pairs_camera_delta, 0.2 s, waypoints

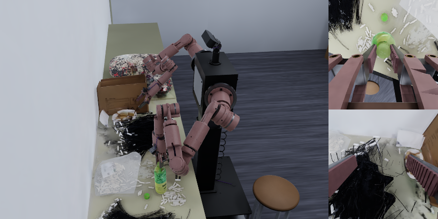R -172 -34 2033, -71 67 21, -25 -52 82, 81. L -23 277 1603, 0 83 56, -55 -47 69, 25. Camera 1343, 0 -83 -56

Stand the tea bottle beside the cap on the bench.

R: position x=-15 y=-25 z=+54 rotation rx=+1.8 ry=+6.5 rz=+1.0 grip=+1 | L: position x=+7 y=+3 z=+3 rotation rx=+0.0 ry=+0.0 rz=+0.3 grip=-25
